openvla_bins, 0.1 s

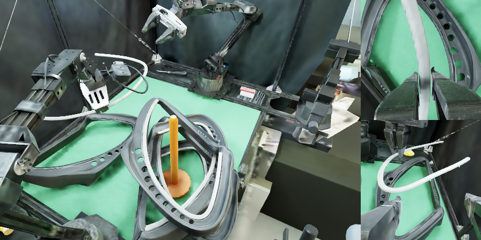R -106 -306 816, -65 64 -42, -75 -63 19, 59. L -250 -40 729, 4 47 88, 46 77 -44, 11. Camera 723, 1 -73 -68

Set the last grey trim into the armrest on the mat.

124 131 131 125 134 125 203 125 137 132 119 125 125 0
